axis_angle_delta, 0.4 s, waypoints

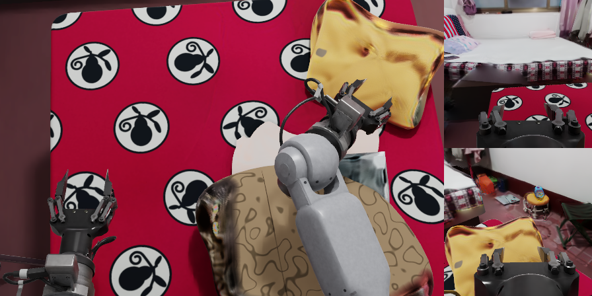R 627 -386 163, 62 -59 -51, -70 -72 -1, 57. L 488 154 223, 94 -9 -33, -9 -100 0, 67. Camera 101 -44 1356, 34 -3 -94, -9 -100 0

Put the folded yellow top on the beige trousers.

right position: 11.4 -2.7 -7.3; rotation: 0.54 0.61 -0.57 4.1; gripper: 5.7
left position: 0.1 0.1 0.1; rotation: 0.86 -0.49 -0.17 0.1; gripper: 6.7
